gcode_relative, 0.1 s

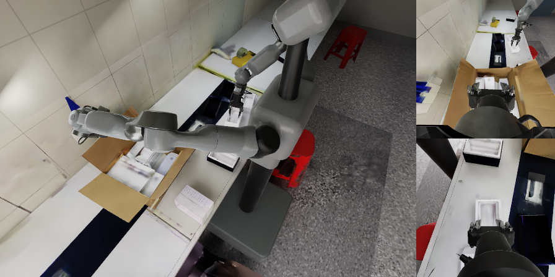R 323 -294 53, -5 21 -98, 97 25 1, 59. L 585 331 343, 6 -58 -81, -99 -11 1, 82. Camera -89 692 1163, 33 -51 -79, -84 -54 0

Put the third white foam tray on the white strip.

T1 G91 G1 X-0.4 Y0.3 Z-2.4 A-0.2 B0.3 C0.3 S75.1
T2 G91 G1 X0.0 Y0.0 Z0.0 A0.0 B0.0 C0.0 S83.5
